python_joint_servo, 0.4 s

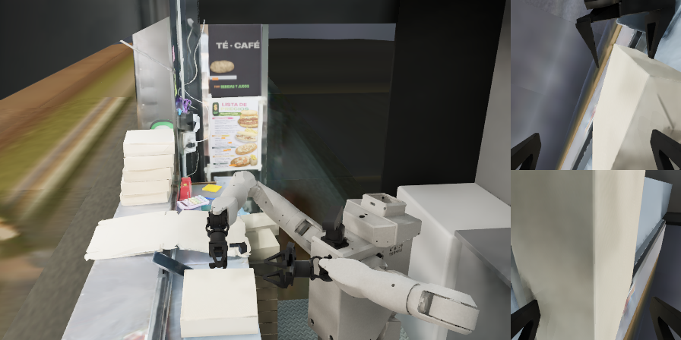R joints 35 -121 -55 113 -29 17 33, 548 -85 92, 39 77 -50, 23 45 87, 89. L joints -37 120 65 -147 69 41 -32, 429 36 123, 87 -50 2, -17 -32 -93, 89. Torso joints -590. Base. Head -52 9. Camera 1192 1174 980, -50 -79 -34, -85 53 0
right.servo_j([0.617, -2.112, -0.952, 1.974, -0.512, 0.290, 0.574])
right.gripper.move(0.089)
left.servo_j([-0.639, 2.100, 1.139, -2.562, 1.207, 0.710, -0.564])
left.gripper.move(0.089)
torso.move(-0.590)
base.move(0.000, 0.000, 0.000)
head.move(-0.910, 0.159)

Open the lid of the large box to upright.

right.servo_j([0.601, -2.133, -0.969, 1.943, -0.550, 0.296, 0.602])
right.gripper.move(0.090)
left.servo_j([-0.605, 2.169, 1.139, -2.556, 1.425, 0.701, -0.708])
left.gripper.move(0.090)
